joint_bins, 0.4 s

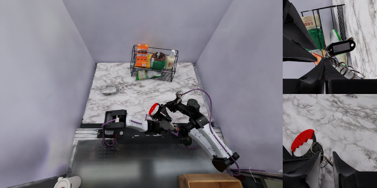R joints 27 24 27 -20 -19 6, 178 -142 193, 64 71 -29, 68 -70 -21, 20. L joints -91 104 55 27 -53 76, 152 -126 166, 78 -58 -22, -14 18 -97, 1. Camera -162 59 956, 49 -1 -87, -1 -100 1

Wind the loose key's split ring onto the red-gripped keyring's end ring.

129 127 128 128 129 128 58 128 128 128 127 128 128 0
